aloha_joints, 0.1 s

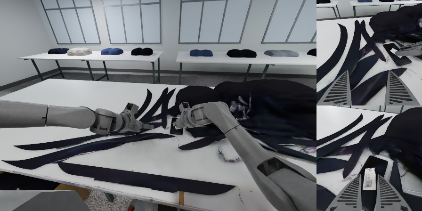R joints -61 -17 -22 -98 47 -67 -28, 430 -92 39, 67 17 -72, 24 -97 0, 43. L joints -2 67 117 -121 -93 10 30, 361 122 97, 69 -32 -64, -42 -91 0, 103. Base. Camera -235 27 593, 85 1 -52, 0 -100 -2
[-0.038, 1.168, 2.045, -2.111, -1.622, 0.166, 0.529, 0.86, -1.059, -0.289, -0.388, -1.711, 0.818, -1.170, -0.492, 0.35, 0.000, 0.000, 0.000]

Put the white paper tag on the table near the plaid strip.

[-0.038, 1.168, 2.045, -2.112, -1.622, 0.166, 0.529, 0.87, -1.046, -0.307, -0.419, -1.690, 0.846, -1.139, -0.502, 0.37, 0.000, 0.000, 0.000]
